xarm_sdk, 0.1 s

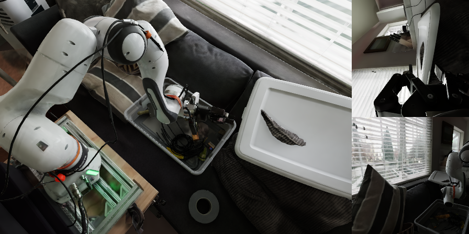R 561 -338 352, 35 -92 17, 20 -11 -97, 56. Camera 110 -396 1119, 34 30 -89, 66 -75 0
arm.set_servo_cartesian([561.2, -337.8, 351.8, -80.0, 8.3, -157.6])
arm.set_gripper_position(543)

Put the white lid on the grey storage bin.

arm.set_servo_cartesian([571.5, -338.0, 332.8, -79.5, 10.0, -155.3])
arm.set_gripper_position(540)
